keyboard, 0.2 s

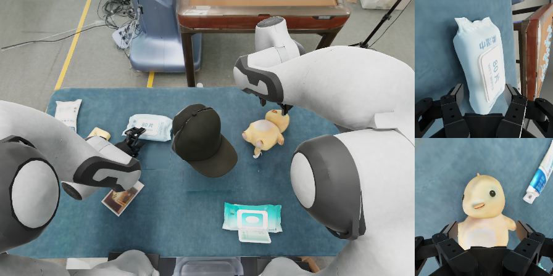R 240 723 434, 25 94 -24, 67 -34 -66, 85. L -266 794 348, 32 59 74, 23 -81 54, 59. Camera 862, -1 92 40, 100 1 0

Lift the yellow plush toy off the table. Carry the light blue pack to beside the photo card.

R> x1 L> w1
